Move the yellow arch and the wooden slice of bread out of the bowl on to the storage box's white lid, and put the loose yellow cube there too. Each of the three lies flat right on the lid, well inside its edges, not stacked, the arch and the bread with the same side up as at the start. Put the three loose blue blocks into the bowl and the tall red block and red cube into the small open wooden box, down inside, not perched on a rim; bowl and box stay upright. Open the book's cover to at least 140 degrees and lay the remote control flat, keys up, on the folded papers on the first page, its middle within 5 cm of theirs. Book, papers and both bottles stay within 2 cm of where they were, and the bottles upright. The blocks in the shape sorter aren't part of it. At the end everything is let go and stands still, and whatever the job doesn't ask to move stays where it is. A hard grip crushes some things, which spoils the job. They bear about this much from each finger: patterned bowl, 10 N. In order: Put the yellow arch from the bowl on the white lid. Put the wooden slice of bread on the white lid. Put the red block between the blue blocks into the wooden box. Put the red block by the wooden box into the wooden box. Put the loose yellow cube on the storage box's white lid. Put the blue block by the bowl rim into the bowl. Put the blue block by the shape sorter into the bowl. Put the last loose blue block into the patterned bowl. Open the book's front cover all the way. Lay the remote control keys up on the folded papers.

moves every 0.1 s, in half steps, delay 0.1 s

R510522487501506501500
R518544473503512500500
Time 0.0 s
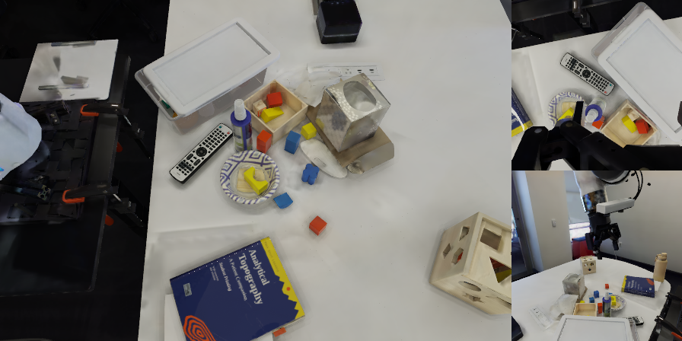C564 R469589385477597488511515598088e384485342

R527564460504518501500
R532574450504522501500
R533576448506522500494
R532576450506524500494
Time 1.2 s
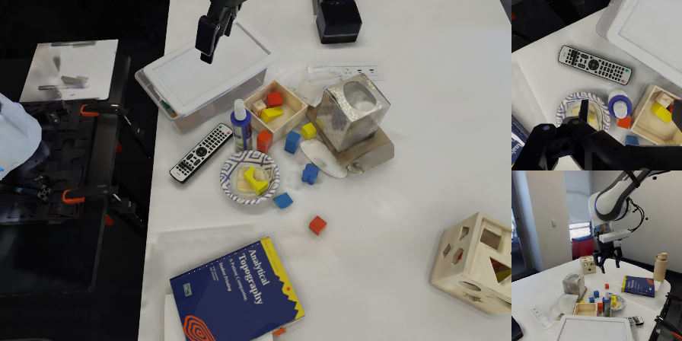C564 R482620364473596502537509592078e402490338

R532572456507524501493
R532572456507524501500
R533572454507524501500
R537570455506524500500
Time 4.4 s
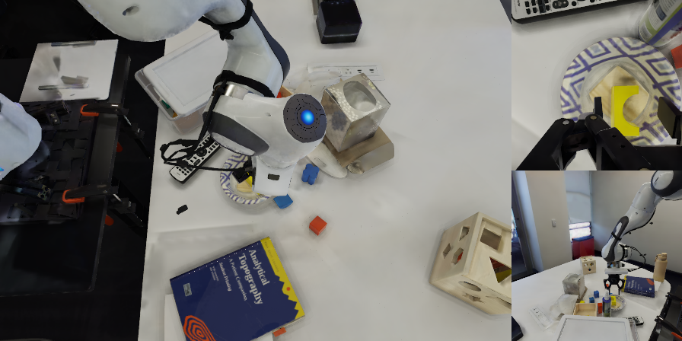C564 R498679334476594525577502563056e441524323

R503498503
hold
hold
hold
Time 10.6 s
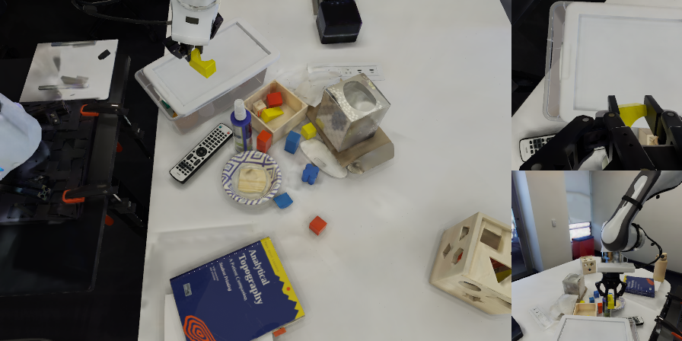C564 R463644390478594527575499566030e409493343

R460576539496506502490
R463572539496506502490
R471552527496506502490
R476544525497506500490
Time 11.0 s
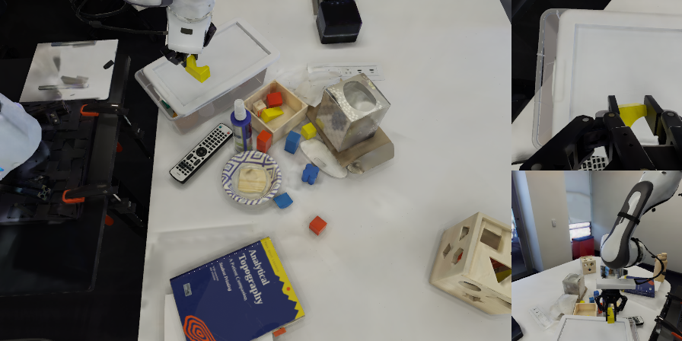C564 R458655396477594526575500566030e417498346

R483538520497508500490
R488536519497508500490
R489530517499506501490
R490526513
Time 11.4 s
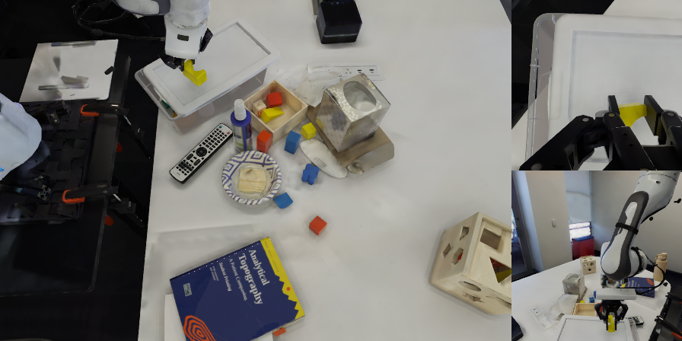C564 R456661399477594526575500566030e422502348

R492522506
R492518503
R490516502
R490514502
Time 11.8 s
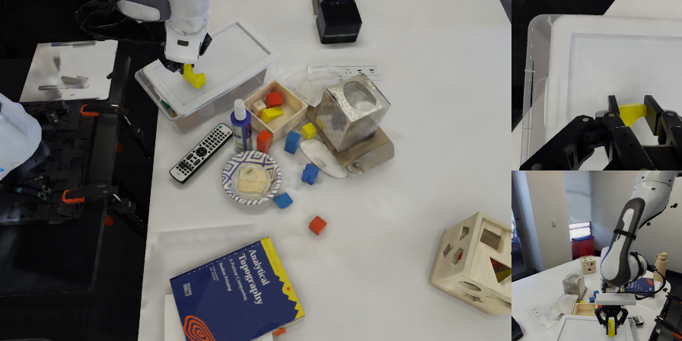C564 R455665400477594527576500565030e425505348

R489514500
R492510500
R493506499
R493506499
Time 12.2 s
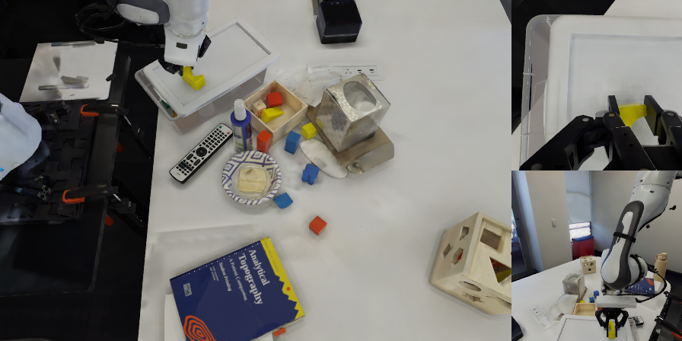C564 R454666400477594527576500565030e426506348

R493506499
R493506499
R493506499
R493506496
R493506496
R493506496
R493506496499502499514
R493506496499502499510
R493506496497502500510
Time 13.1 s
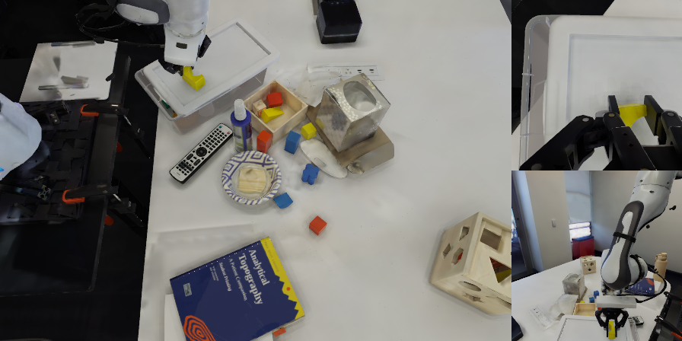C564 R454666401478594527577500564036e426506349

R491504495
R494498497
R498494496
R500492497
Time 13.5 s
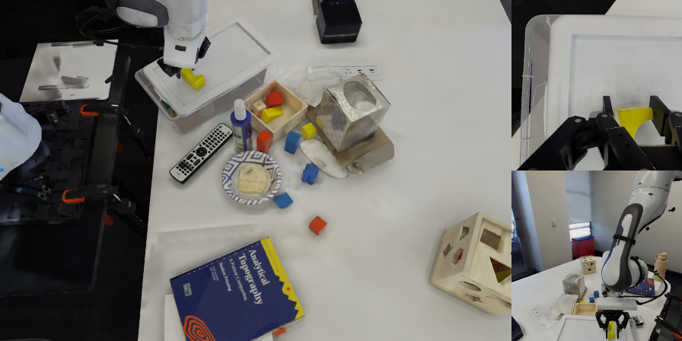C564 R453668400478594527577500564040e427507349

R498492496
R498492496
R500492494
R500492494
R498452484
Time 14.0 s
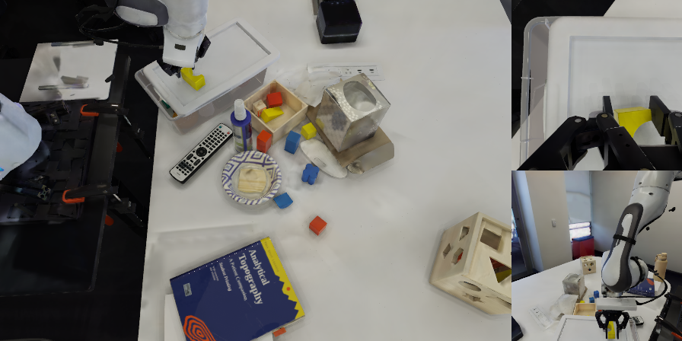C564 R453667401478594526577500563040e425506349

R495414479
R516388454497488497500
R537376430497480494500
R553382404494474492506
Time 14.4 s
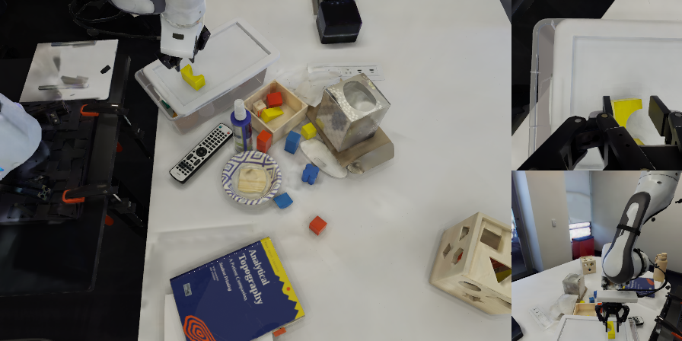C564 R457656398480595525575499566040e417499347

R560392388494470492506
R553414393496470493509
R546432403497470494500
R542450413496472496505
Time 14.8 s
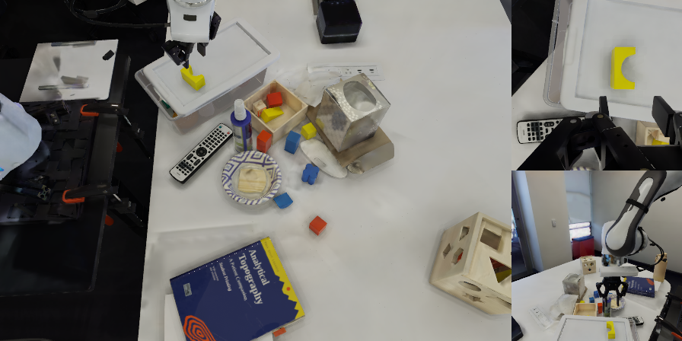C564 R466641383483597519567497574050e405491342

R541462420496472496500
R547472423497472497500
R551478421498472496500
R555488420498472496500
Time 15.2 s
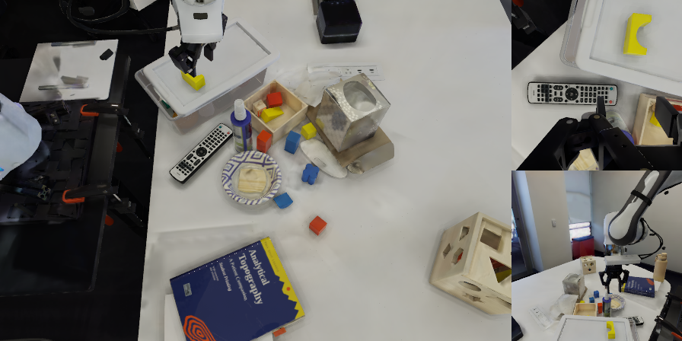C564 R472636372486598514559497581052e401489339

R556496418497472497500
R556508418497472497506
R558518420499472499506
R559532424499472499507
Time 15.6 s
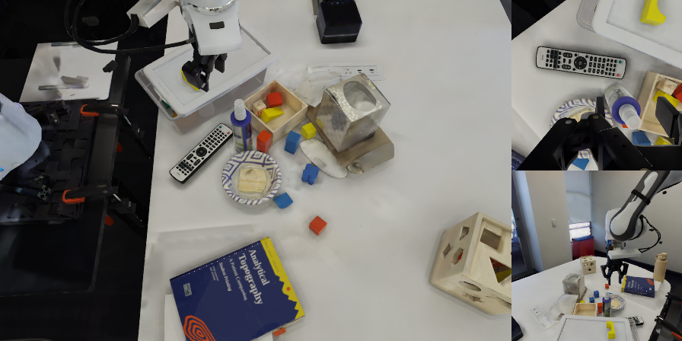C564 R479634360489599510550497586058e402490337

R561544425499472499500
R564556428499474499500
R565564429500476497500
R568572432500476497500
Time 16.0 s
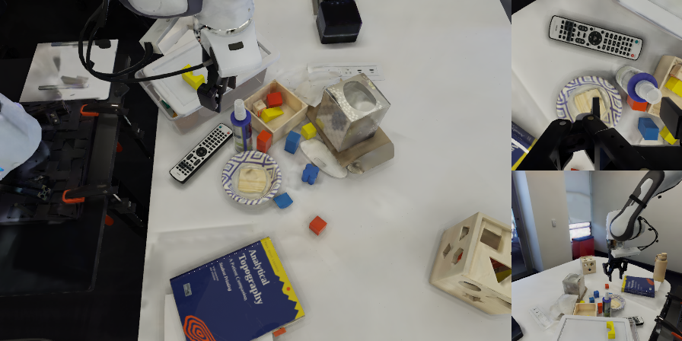C564 R486638350490599507541498591060e407492335

R567578434498474496500
R565584438498474496506
R564590442497472494506
R560598449498470493507
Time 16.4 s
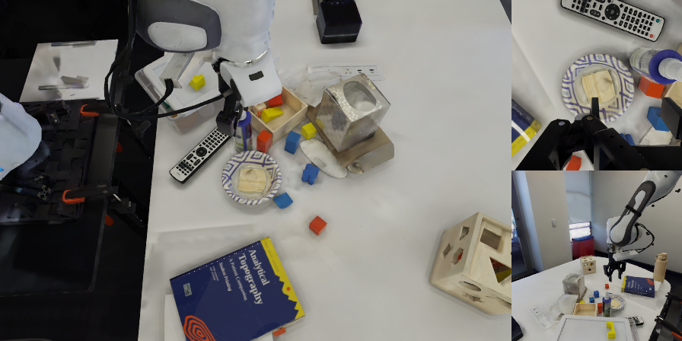C564 R493646341493600504533498595067e416497332

R554606455498470493500
R543614467498470493500
R533618474497472494500
R525620483497472494500
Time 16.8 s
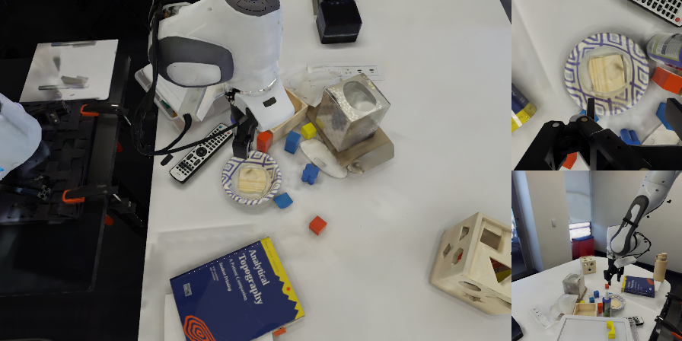C564 R497658336497600501522499598069e426504331

R521616487497474494500
R520592491498480496500
R518582493500482497505
R517572491499484499505
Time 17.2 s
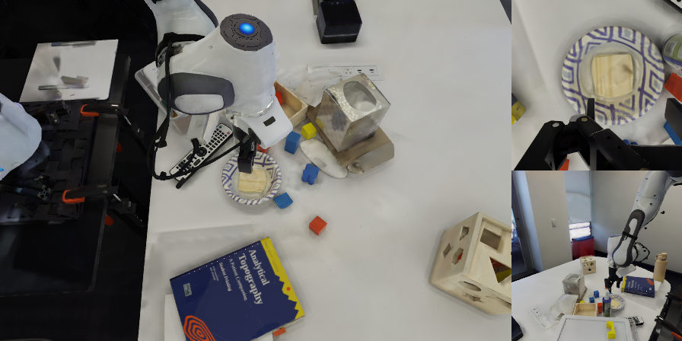C564 R498670336499600500514500599070e433512330

R515566490499486499500
R514556491499488499500
R510552493500490500500
R505548491500490500500
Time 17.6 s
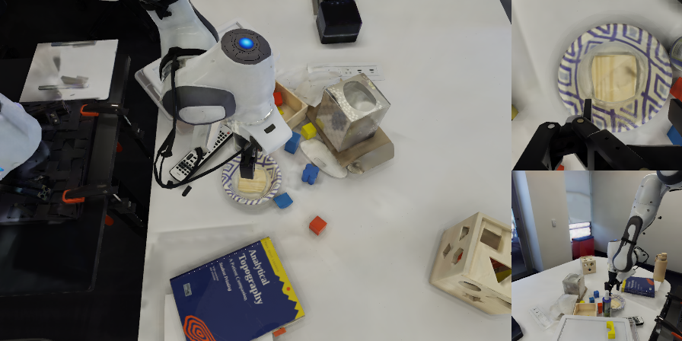C564 R498676336500600500512500599074e436516330

R503546491500492500500
R501546490500492500500
R500546492500492500500
R500546492500492500500
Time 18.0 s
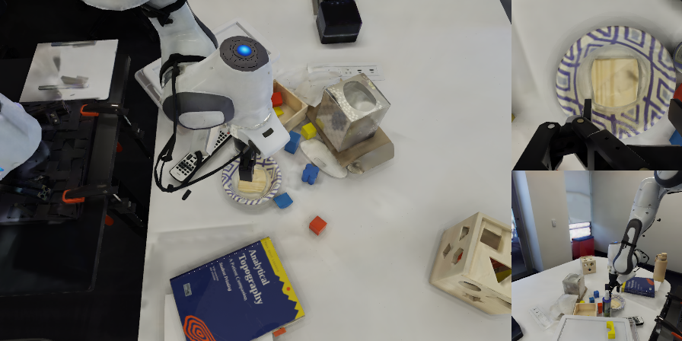C564 R497678336500600500512500599074e438518330

R501542493499492501500
R503536491499492501500
R507530493500492500500
R510528493500492500500
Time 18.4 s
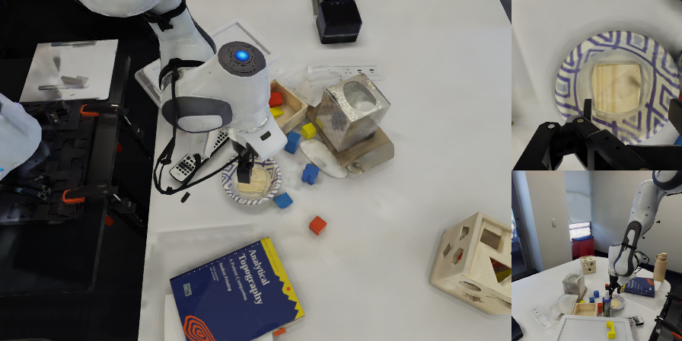C564 R496680336500600500512500599074e439519331

R508526491500492500500
R507526493500492500500
R507524493500494500500
R506520494
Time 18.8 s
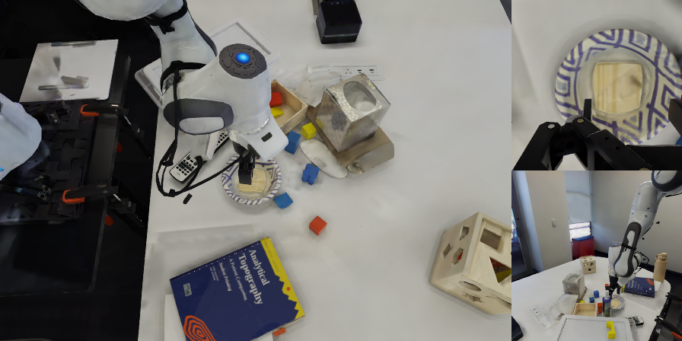C564 R497682335500600500510500600074e440521331

R504512496
R501502499
hold
R500494500
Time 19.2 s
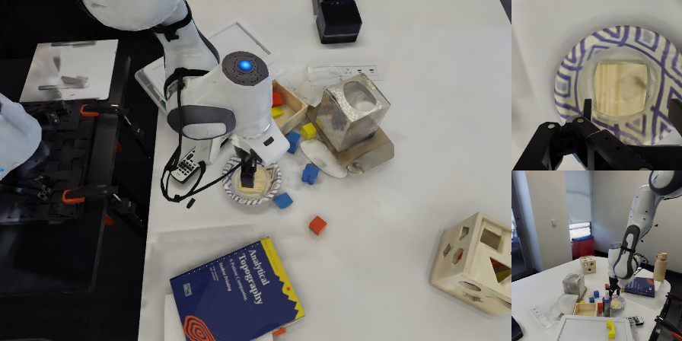C564 R497684335500600500508500600074e441523330

R497494500
R497494500
R497494500
R497494500
R496494502
R497494503
R497494503
R497494503
R494496503
R494496503
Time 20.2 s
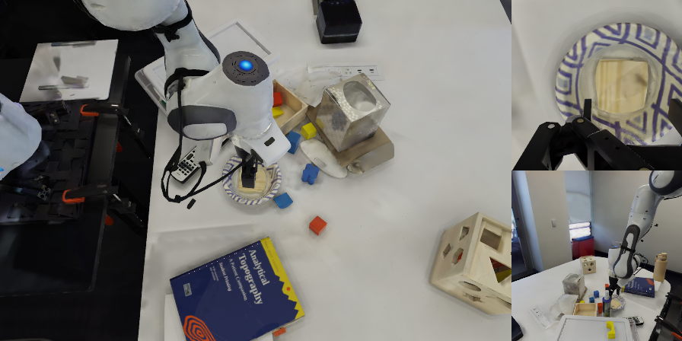C564 R498684335500600500508500600074e441522330

R493498502
R494498500
R494500500
hold
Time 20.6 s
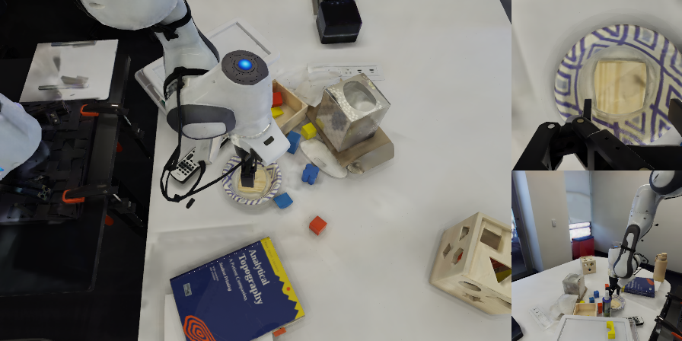C564 R497684335500600500508500600074e441522330

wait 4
R511514500
R521528498
R523544497
R523560497
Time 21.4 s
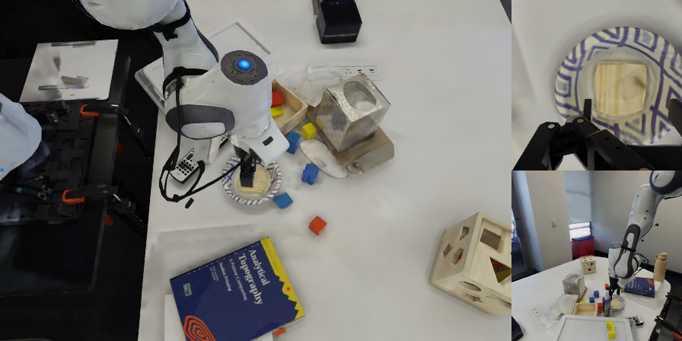C564 R497684335500600500509500600074e441523330

R520570497
R518570495
R518564495
R518556495
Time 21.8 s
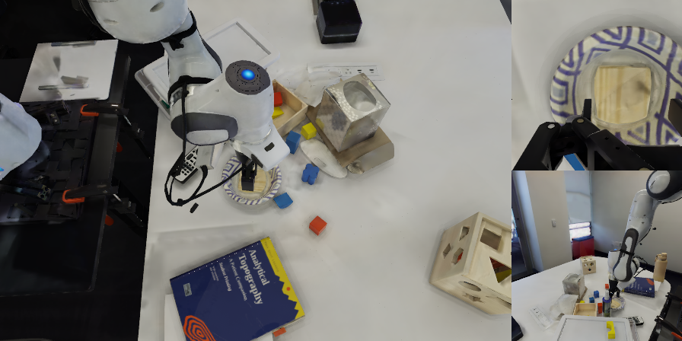C564 R497690335499600500509500600074e444527330

R515548495
R514544494
R511542494
R510542493
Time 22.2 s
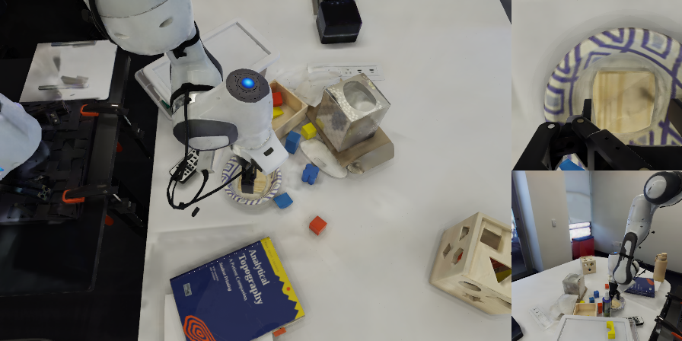C564 R497694335499600501509499600074e445530330

R510538493
R511534491
R514528491
R515526490
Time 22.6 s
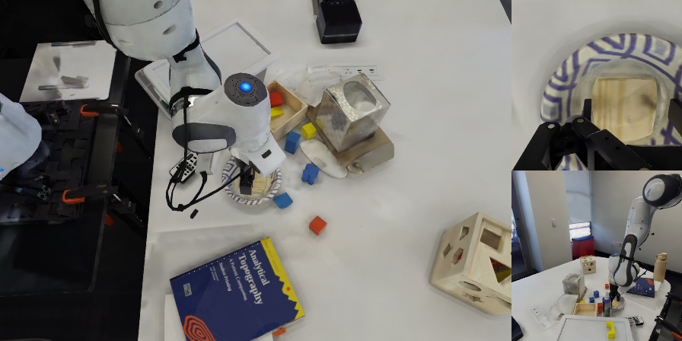C564 R496696335499600501509499600074e446532330

R517524491
R517524491
R513522493
R510516496
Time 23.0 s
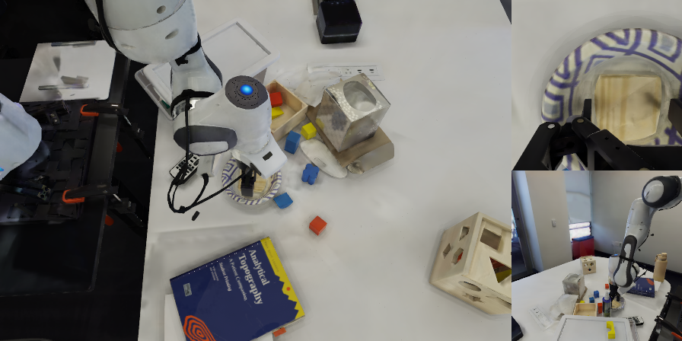C564 R497698334499600501509499600074e447534330

R506510500
hold
R500496503
R499494501
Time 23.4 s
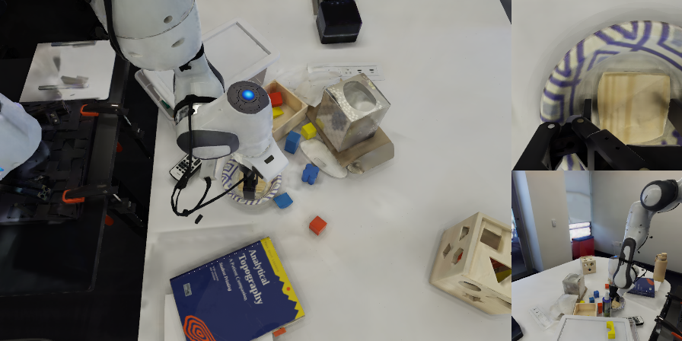C564 R498700334500600500508500600074e448536330

R497494500
R497494500
R496494499
R497494500
R497494500
R497494500
R497494500
R497494500
R496496502
R494496500
